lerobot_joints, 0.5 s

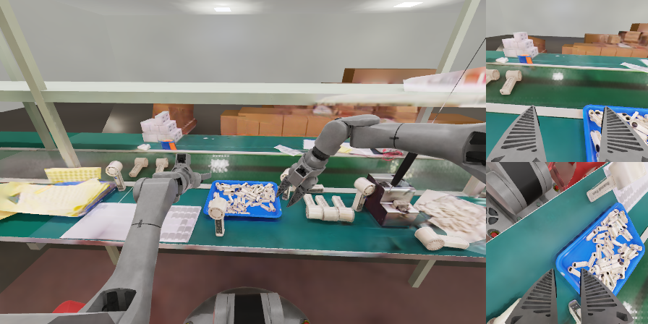R joints -2 -50 -93 -77 -3 21 57, 377 -151 114, 22 33 -92, 62 68 39, 46. L joints 68 0 0 -101 -1 54 -1, 513 221 145, 90 -2 -44, -2 -100 2, 119. Base. Camera -241 26 605, 89 -2 -46, -2 -100 0
{"right_j1.pos": -2.2, "right_j2.pos": -49.6, "right_j3.pos": -93.0, "right_j4.pos": -77.2, "right_j5.pos": -3.2, "right_j6.pos": 21.0, "right_j7.pos": 57.4, "right_grip.pos": 39, "left_j1.pos": 67.8, "left_j2.pos": -0.2, "left_j3.pos": -0.1, "left_j4.pos": -101.4, "left_j5.pos": -0.9, "left_j6.pos": 54.1, "left_j7.pos": -0.6, "left_grip.pos": 99, "forward.pos": 0.0, "left.pos": 0.0, "turn_left.pos": 0.0}

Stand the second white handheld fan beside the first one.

{"right_j1.pos": 4.2, "right_j2.pos": -49.3, "right_j3.pos": -99.0, "right_j4.pos": -73.9, "right_j5.pos": -39.7, "right_j6.pos": 42.5, "right_j7.pos": 47.4, "right_grip.pos": 39, "left_j1.pos": 67.8, "left_j2.pos": -0.2, "left_j3.pos": -0.1, "left_j4.pos": -101.4, "left_j5.pos": -0.9, "left_j6.pos": 54.1, "left_j7.pos": -0.6, "left_grip.pos": 99, "forward.pos": 0.0, "left.pos": -0.1, "turn_left.pos": 0.0}
